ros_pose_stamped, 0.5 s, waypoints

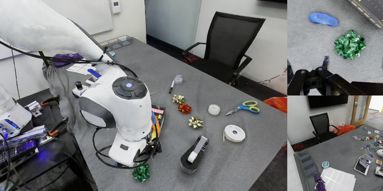R 363 -534 87, 0 1 -100, 96 -29 0, 88. Camera 255 -751 616, 41 63 -66, 81 -59 -5
pose: {position: {x: 0.3634, y: -0.5338, z: 0.0873}, orientation: {x: -0.804, y: -0.595, z: -0.001, w: 0.003}}
gripper: {position: 0.0876}

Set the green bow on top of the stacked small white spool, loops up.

pose: {position: {x: 0.3635, y: -0.5333, z: 0.0133}, orientation: {x: -0.803, y: -0.596, z: 0.000, w: 0.003}}
gripper: {position: 0.0880}
